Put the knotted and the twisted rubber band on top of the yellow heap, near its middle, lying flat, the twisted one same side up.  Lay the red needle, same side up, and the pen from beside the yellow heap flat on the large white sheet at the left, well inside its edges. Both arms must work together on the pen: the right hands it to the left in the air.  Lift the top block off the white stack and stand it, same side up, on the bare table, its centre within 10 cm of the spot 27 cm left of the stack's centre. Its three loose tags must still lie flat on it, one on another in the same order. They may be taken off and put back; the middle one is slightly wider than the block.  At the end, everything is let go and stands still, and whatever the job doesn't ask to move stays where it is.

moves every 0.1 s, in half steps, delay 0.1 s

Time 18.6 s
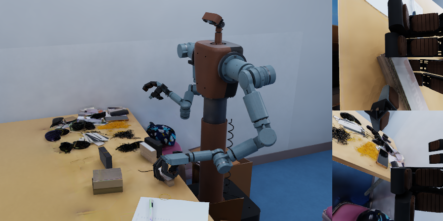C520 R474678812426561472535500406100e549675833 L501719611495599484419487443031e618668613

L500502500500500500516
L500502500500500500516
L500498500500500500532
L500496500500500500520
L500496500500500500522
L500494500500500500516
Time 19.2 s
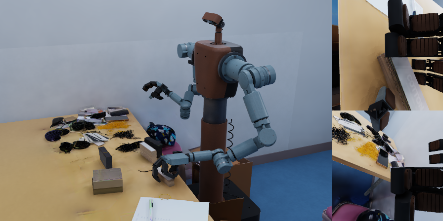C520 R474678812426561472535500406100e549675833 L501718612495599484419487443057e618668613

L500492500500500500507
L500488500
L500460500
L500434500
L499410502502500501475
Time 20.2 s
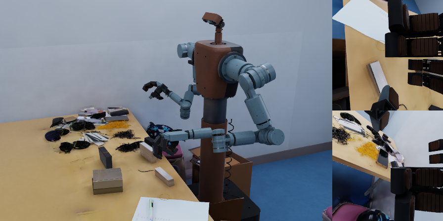C520 R474678812426561472535500406100e549675833 L501688612495599484419487443034e622676637

L503498497
hold
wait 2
L493504514501504498500e493500502
L474518554499520496500e480502501
L453528606498540493500e465502498
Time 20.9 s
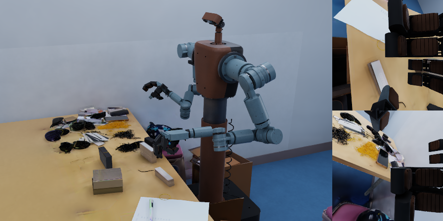C520 R474678812426561472535500406100e549675833 L499690616497598482415488449034e618677643

L443530658498556493500e449502494
L447524694489572496500e439500491
L460514724485584501500e430496488
L486502733481590510500e427492484
L512496726479592518500e427488484
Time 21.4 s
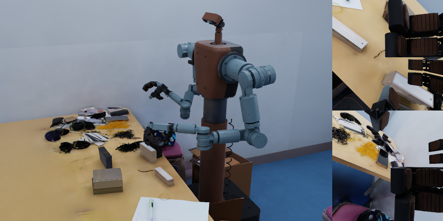C520 R474678812426561472535500406100e549675833 L488697670484596476402488518034e603676640

L539496699478588520500e430484483
L555498665481580523500e436482483
L557500618486566522500e450484486
L548502579489548517500e461486490
L531502545494528511500e477490494
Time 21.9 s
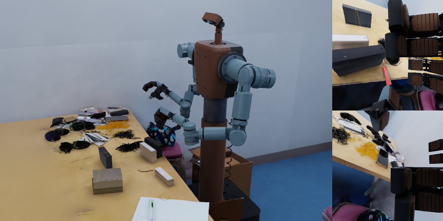C520 R474678812426561472535500406100e549675833 L501697710451585483440481578034e589673637

L512502515497512503500e491496497
hold
hold
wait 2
L494510500500500500506
L486518497500500500506
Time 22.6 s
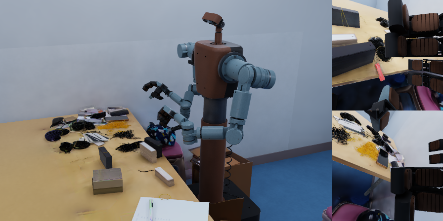C520 R474678812426561472535500406100e549675833 L502698712448584485445481581035e586672637

L484522496
L484522496
L486522497
L486522497
L486520497
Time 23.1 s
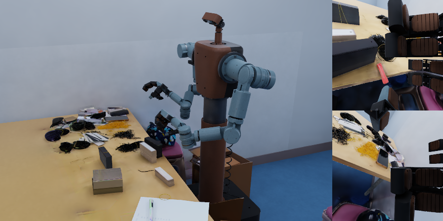C520 R474678812426561472535500406100e549675833 L498704711448584484445481581036e583671639

L489514496
L491512497500500500505
L490514498500500500505
L490514498
L492512499
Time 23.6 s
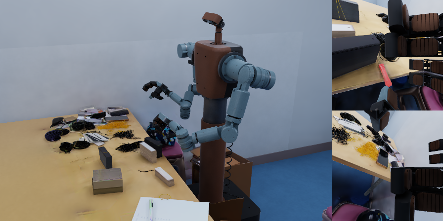C520 R474678812426561472535500406100e549675833 L495708711448584484445481581039e581670641

L492512499
L492510497
L494508498
L494508498
L494508500
